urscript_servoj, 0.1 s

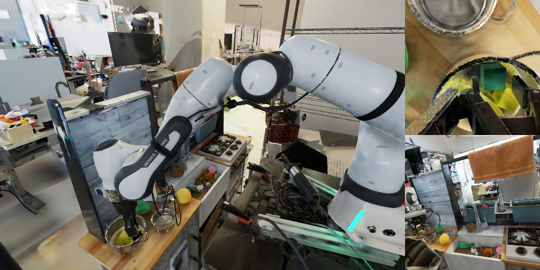R joints 16 68 15 -74 -18 133 -18, 605 318 49, -12 -3 -99, -79 61 8, 42. Camera 143 604 669, 49 -75 -44, -84 -54 0
servoj([0.2708, 1.1860, 0.2617, -1.2948, -0.3132, 2.3247, -0.3056])
rq_move(130)

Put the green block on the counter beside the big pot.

servoj([0.2770, 1.1949, 0.2523, -1.2941, -0.3167, 2.3411, -0.2927])
